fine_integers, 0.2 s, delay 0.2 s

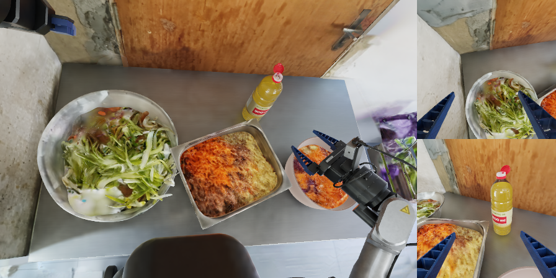R 393 -424 237, 79 53 -30, 53 -84 -9, 101. L 536 228 479, 55 -7 -83, -14 -99 -1, 101. Camera 151 -2 886, 35 -17 -92, -6 -99 16
39324,-42370,23710,-21854,-5490,-15601,10100,53573,22836,47897,29701,-2122,8939,10100

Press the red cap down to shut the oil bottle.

48460,-39802,24869,-20556,-6570,-15762,10100,53573,22836,47897,29701,-2122,8939,10100
